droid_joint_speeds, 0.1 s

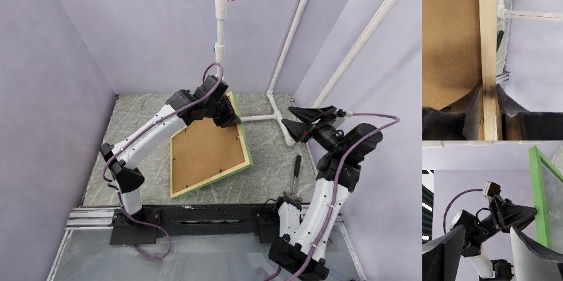R joints -33 43 58 -16 -63 89, 230 -256 422, 86 50 -1, -1 0 -100, 52. L joints -51 108 122 -55 3 -68, 282 -105 326, 44 -62 -65, 8 -70 71, 15. Camera -123 6 855, 52 -3 -86, -2 -100 2

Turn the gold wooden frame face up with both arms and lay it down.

[0.00, 0.00, 0.00, 0.00, 0.00, 0.00, 0.41, 0.00, -0.07, -0.12, 0.16, 0.06, -0.10, 1.00]
